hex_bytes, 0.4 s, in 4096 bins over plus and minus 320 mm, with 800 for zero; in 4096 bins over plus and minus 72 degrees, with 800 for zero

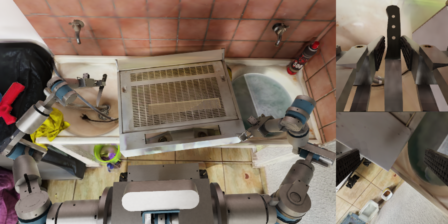R 380 961 323, -5 96 28, 75 -15 64, 92. L -360 1027 602, 21 85 49, 97 -26 3, 25. Camera 1133, 1 92 39, 100 -1 0

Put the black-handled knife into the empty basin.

80080080080080080002B7086D3AD491983D67FFFF
